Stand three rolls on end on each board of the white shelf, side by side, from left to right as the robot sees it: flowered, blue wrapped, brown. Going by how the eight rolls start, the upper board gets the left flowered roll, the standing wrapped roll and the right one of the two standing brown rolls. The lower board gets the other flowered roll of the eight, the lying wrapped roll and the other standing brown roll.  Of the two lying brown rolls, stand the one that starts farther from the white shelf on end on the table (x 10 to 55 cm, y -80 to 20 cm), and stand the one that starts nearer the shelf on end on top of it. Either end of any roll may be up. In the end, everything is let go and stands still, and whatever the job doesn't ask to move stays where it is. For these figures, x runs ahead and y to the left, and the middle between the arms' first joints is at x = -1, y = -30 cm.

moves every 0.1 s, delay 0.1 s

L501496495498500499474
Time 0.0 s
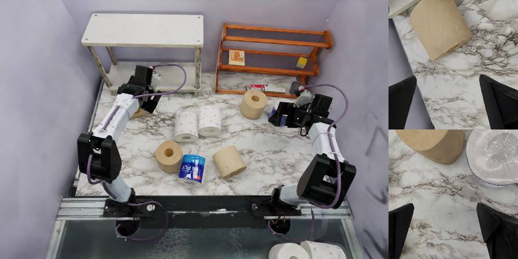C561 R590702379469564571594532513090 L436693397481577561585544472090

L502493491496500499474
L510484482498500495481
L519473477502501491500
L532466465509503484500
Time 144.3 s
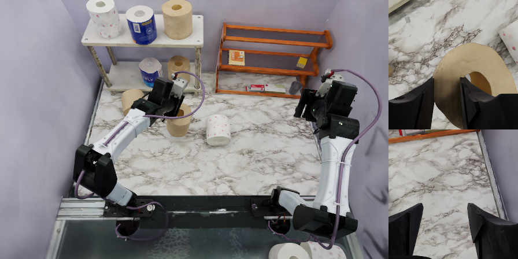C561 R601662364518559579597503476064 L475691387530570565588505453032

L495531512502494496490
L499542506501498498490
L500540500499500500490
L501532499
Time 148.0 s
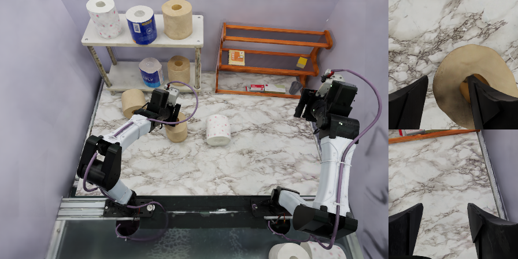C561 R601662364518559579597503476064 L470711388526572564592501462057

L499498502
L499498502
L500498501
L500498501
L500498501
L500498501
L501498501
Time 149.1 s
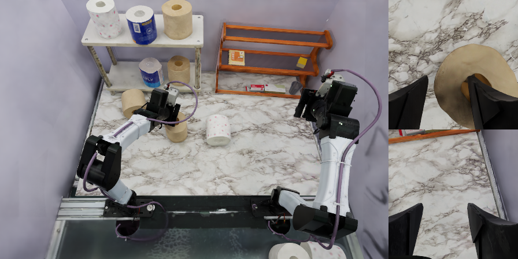C561 R601662364518559579597503476064 L469712388526573563592501461057

L498466495
L502456503502500499500
L504452509506500498500
L503464507505500498500
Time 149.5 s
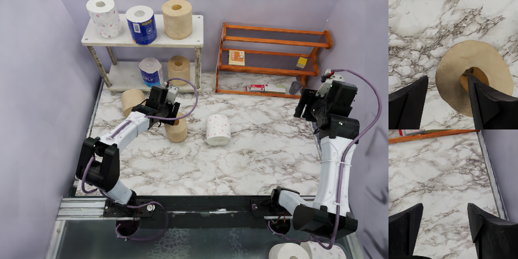C561 R601662364518559579597503476064 L469706387525575562592501461057

L502477504503500499500
L501486501
L501487501
L501486502
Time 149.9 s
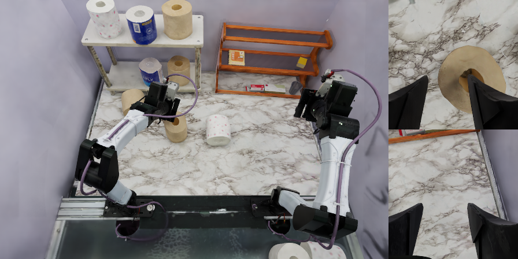C561 R601662364518559579597503476064 L469702388526573563592501461057

L501486503
L502486503
L501489502
L501494501
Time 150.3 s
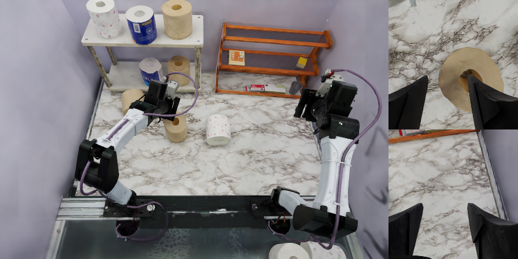C561 R601662364518559579597503476064 L469700389526572564592501461057

hold
hold
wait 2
L502496498500504502507
L503490496500508505507
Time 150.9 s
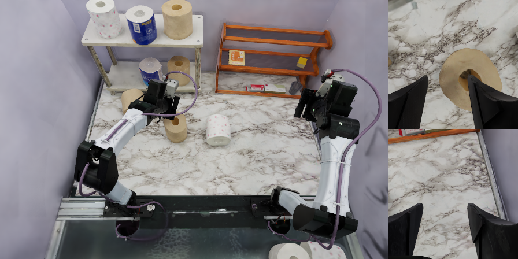C561 R601662364518559579597503476064 L469698389527572564592501461057

L521486494507521510505
L538484491513533514500
L558495481520546519500
L570502476525554521500
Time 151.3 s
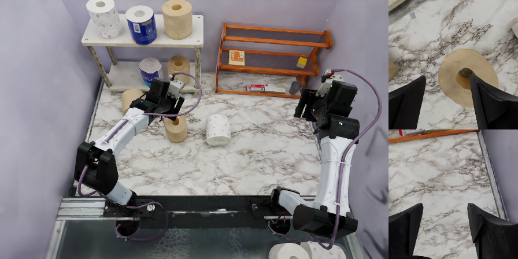C561 R601662364518559579597503476064 L475695387531571563583512445063

L571509472530556522500
L568517469532556523500
L564518469536553523500
L563514470539552521500
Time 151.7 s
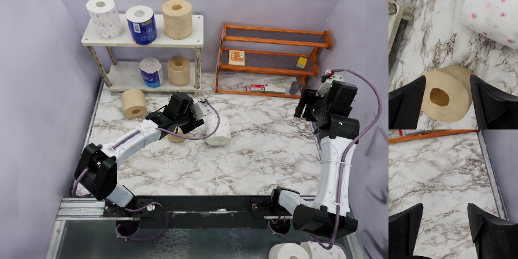C561 R601662364518559579597503476064 L496698376551565556538542417063

L560509471543550519500
L557504472547548518500
L553502473551544517500
L550501473553541516500
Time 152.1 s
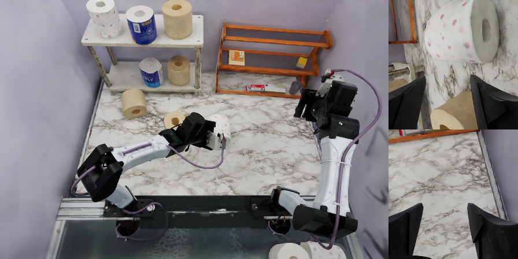C561 R601662364518559579597503476064 L513702364567557548486572432063

L545503475552536514500
L541506477551532512500
L531517484542526510500
L523526489533520508500
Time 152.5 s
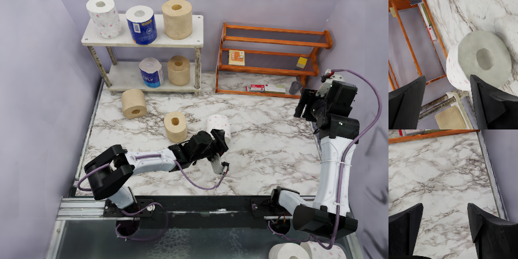C561 R601662364518559579597503476064 L527703354578546543458589481063

L509534497518511506500
L499540500506505506500
L496529499501502503500
L495520499
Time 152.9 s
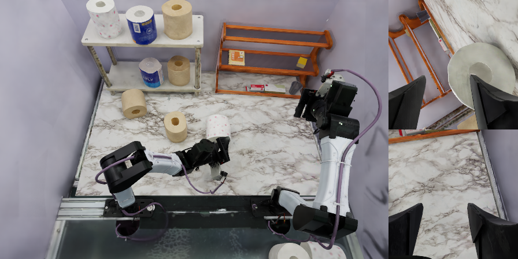C561 R601662364518559579597503476064 L531712353579545541450587502063

L496514496
L496514496
L495516496
L495516495
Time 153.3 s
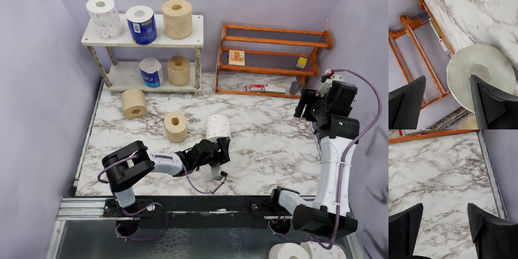C561 R601662364518559579597503476064 L531712353580543541451587503063

L495515496
L497510497
hold
L501498500
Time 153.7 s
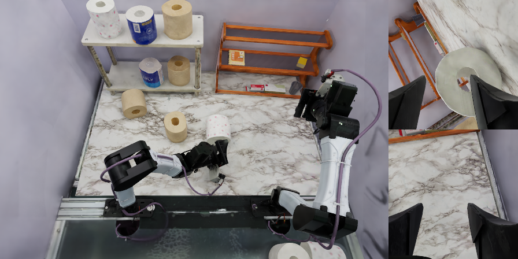C561 R601662364518559579597503476064 L530716352579546540449586503063

hold
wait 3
L503502498
L505503495500502501500
L505503503500500501500
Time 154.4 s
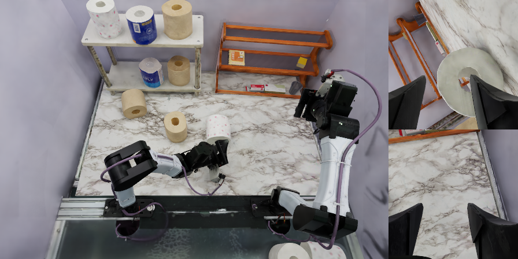C561 R601662364518559579597503476064 L530716352580545540450586503063

L504501513500498500500
L507500523501496499500
L511496530501495498500
L513492531502495497500
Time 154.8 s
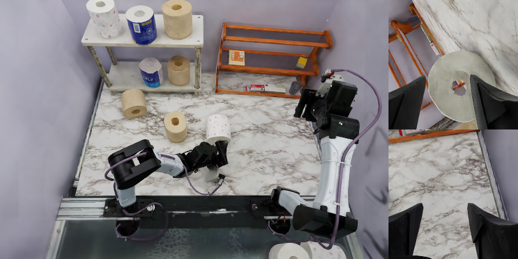C561 R601662364518559579597503476064 L530720354578548540447585501063

L513490525502496497500
L510491515502498498500
L508491510
L505491508
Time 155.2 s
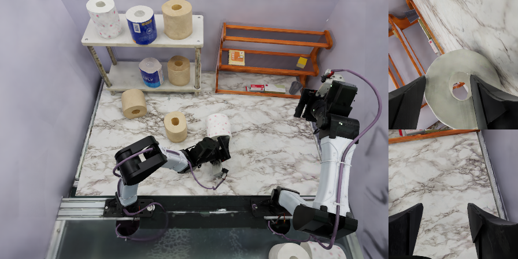C561 R601662364518559579597503476064 L533720359577547543448585500063

L505490508
L505490508501499498460
L505490508501499498460
L503492507501499498460
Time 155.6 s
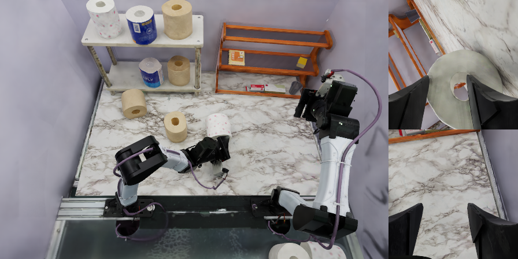C561 R601662364518559579597503476064 L533719360578546543449586501039

L500498505500498500474
L499501502500499501479
L501501500500500501492
L502498499
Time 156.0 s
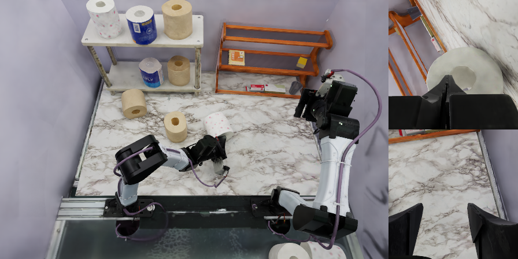C561 R601662364518559579597503476064 L534718361578545544450586500000

L501500498
L500501498
L500495499501500500500
L500488501503500500500
L501474501504499498500
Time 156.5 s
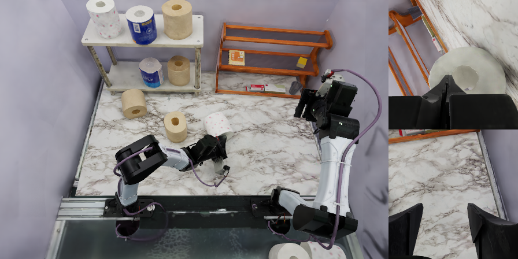C561 R601662364518559579597503476064 L534718362578545544450586501000

L502461502506499497500
L500448500505499496500
L499439497505499495500
L500441497505499494500
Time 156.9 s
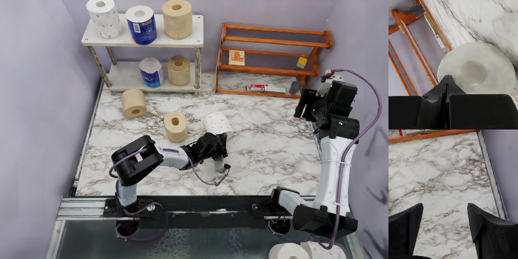C561 R601662364518559579597503476064 L534712362578544545450587502000

L502449497505500494500
L502470496503500496500
L500486496
L499492496
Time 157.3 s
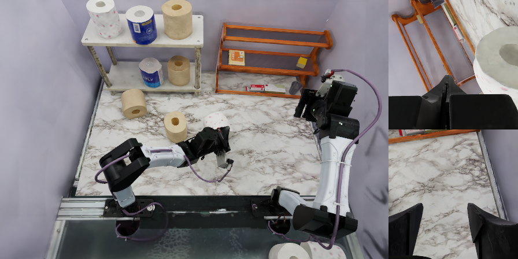C561 R601662364518559579597503476064 L535698363580537547455589506000

L500491496
L500491496
L500490496
L500490496
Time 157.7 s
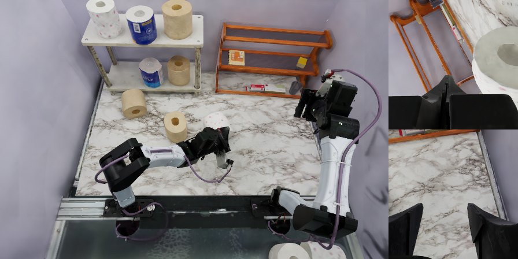C561 R601662364518559579597503476064 L535699362580538547454589505000

L499491497
L499495499
hold
L499504500
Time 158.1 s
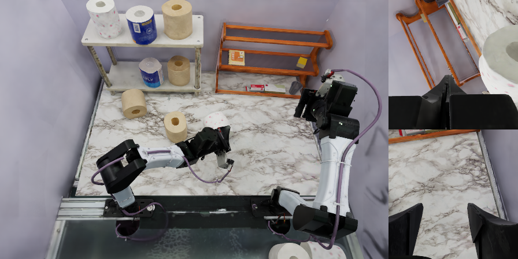C561 R601662364518559579597503476064 L535695362581535548457590507000

L500505500
L499505500
L500504500
L500504500
L500504500
L500504500
L500504500
L495508499496498505540
L491512499493496510540
L490520496487493518540
L492520494484490523527
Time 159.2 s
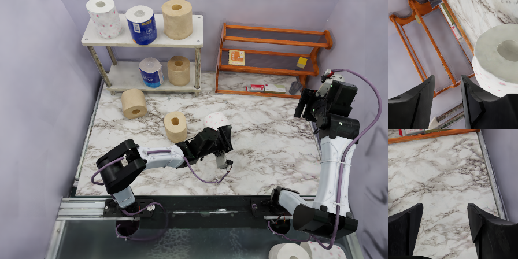C561 R601662364518559579597503476064 L533699361577542548451587503039

L497520490483485530523
L498531486483482537514
L496544487487481543500
L488552489490481546500
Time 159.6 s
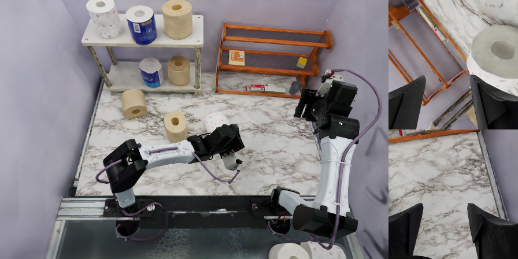C561 R601662364518559579597503476064 L538699359562562549434574489063

L486546495496484541500
L490533500501487533500
L498526507503492521500
L505525511503496511500
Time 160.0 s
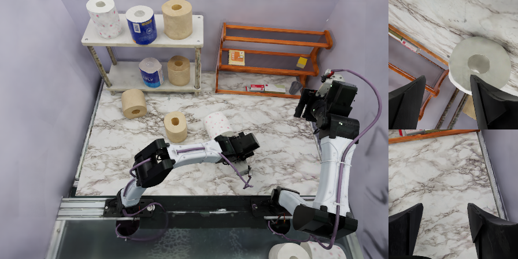C561 R601662364518559579597503476064 L541711357532580552415548479063

L500525512501497506500
L494524511500497505500
L495513510500498502500
L497507508
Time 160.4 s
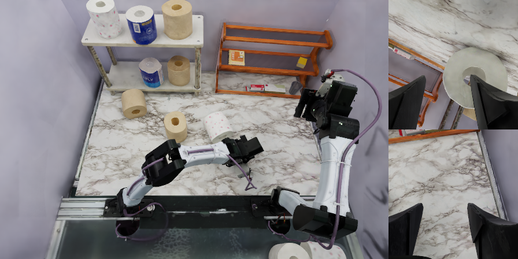C561 R601662364518559579597503476064 L542718358525582552412541478063

L496505508
L496506507
L495506506
L495507506
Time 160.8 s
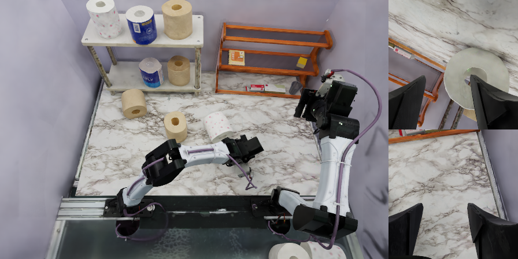C561 R601662364518559579597503476064 L543718358526581553412542478063

L495506505
L496506503
L498506500
L499504499
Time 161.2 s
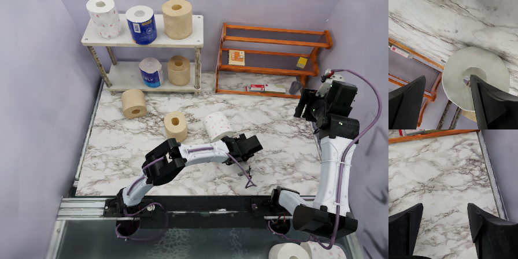C561 R601662364518559579597503476064 L542719360525581553412542477063

L499503499
hold
hold
hold
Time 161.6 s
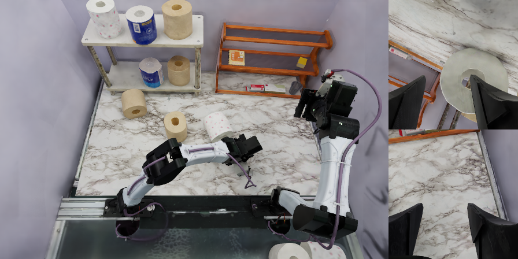C561 R601662364518559579597503476064 L542720360524581553412541477063

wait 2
L501501502
L501503504500499500500
L498503513500497500500
L494503521500495500500
L493501528501493499500
L494498531501493498500
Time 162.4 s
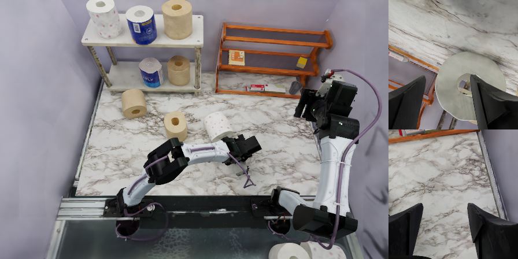C561 R601662364518559579597503476064 L540723362521582553411538475063

L500495525501494497500
L505493518501496496500
L506493511501498497500
L504493508501498497500
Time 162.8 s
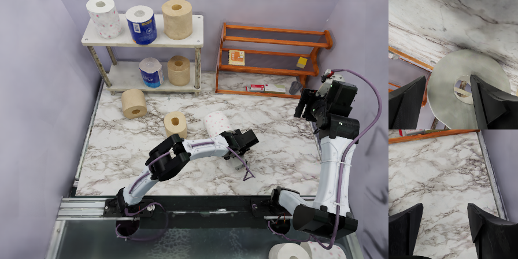C561 R601662364518559579597503476064 L538725368518582554413538471063

L504492507501498497500
L504492507501498497500
L504492507501499497460
L504492507501499497460
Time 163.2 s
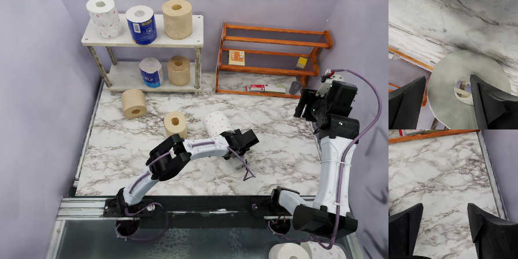C561 R601662364518559579597503476064 L538725369518582554413538471059

L503492506501499498460
L502499501498499498466
L502500499498500499470
L502500498498500499470
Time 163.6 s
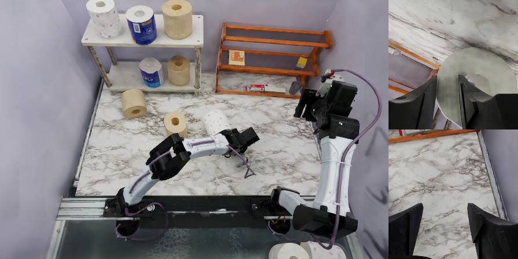C561 R601662364518559579597503476064 L539723371518581556413540470030

L501500497498500499470
L499495497500500501490
L496489498501499503490
L493476497503499504490
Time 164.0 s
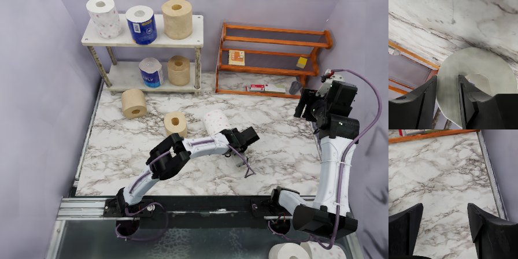C561 R601662364518559579597503476064 L539723371518581556414540470030

L491463497504498504490
L492444497505498502490
L492425497505497500490
L487410513509492492490
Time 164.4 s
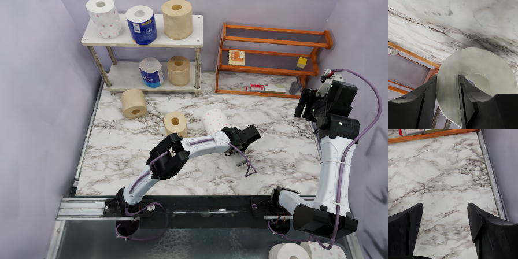C561 R601662364518559579597503476064 L538719370515583554413537468030

L479401527512487485490
L461405541515481480490
L448410552516476477490
L436419557517472475490
